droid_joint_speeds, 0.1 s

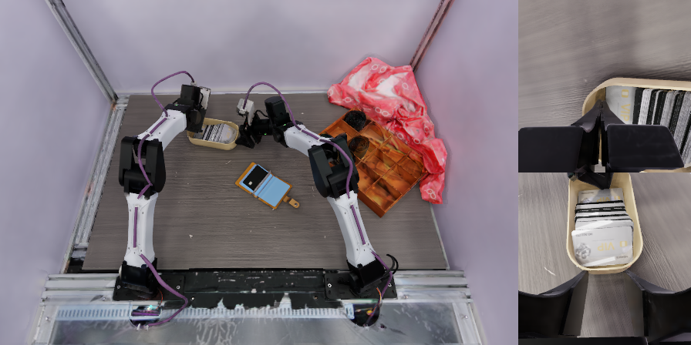R joints 25 142 107 2 -44 -24, 514 52 44, 24 89 -39, 96 -27 -1, 50. L joints -12 138 111 -28 -9 8, 569 223 24, 60 4 -80, -21 -95 -21, 0. Camera -158 -29 966, 49 1 -87, -1 -100 -2

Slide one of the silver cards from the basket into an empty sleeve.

[0.00, 0.00, 0.00, 0.00, 0.00, 0.00, 0.44, 0.05, -0.01, -0.01, -0.01, 0.23, -0.10, 1.00]
